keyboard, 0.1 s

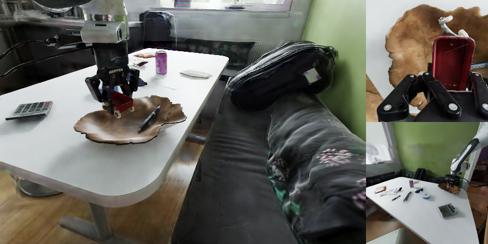R -163 231 466, 0 100 0, 63 0 77, 49. Camera 317, 2 50 87, 100 -4 0

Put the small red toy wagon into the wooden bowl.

> f3 x40
